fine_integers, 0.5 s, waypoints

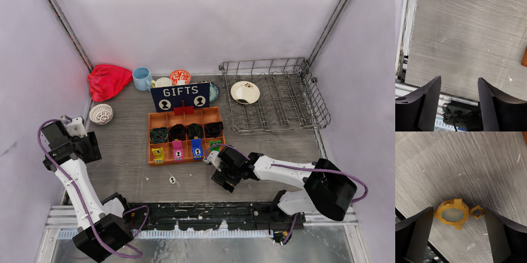R 141 -121 24, 18 33 -93, 88 -47 0, 69. L 184 406 195, 55 16 -82, 27 -96 -1, 48. Camera -167 -5 978, 50 1 -87, -1 -100 -2
14125,-12074,2388,-24920,-14934,-4901,6855,18382,40645,19506,-28864,-4000,-9083,4799

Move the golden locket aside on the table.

14557,-11886,1780,-24889,-14600,-5236,2726,18383,40645,19507,-28880,-3998,-9078,4808
